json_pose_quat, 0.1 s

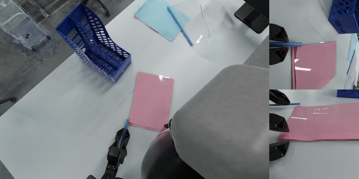R 70 -45 20, 42 57 -71, -41 -57 -71, 22. L 146 175 27, 62 -54 -57, -64 -77 3, 12. Camera 158 112 860, 20 -9 -98, -41 -91 0
{"right": {"position": [0.070, -0.045, 0.020], "rotation": [0.364, -0.879, 0.284, -0.121], "gripper": 0.022}, "left": {"position": [0.146, 0.175, 0.027], "rotation": [0.171, 0.836, -0.294, 0.430], "gripper": 0.012}}

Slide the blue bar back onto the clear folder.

{"right": {"position": [0.070, -0.043, 0.020], "rotation": [0.365, -0.879, 0.284, -0.120]}, "left": {"position": [0.146, 0.177, 0.026], "rotation": [0.169, 0.837, -0.293, 0.430], "gripper": 0.000}}
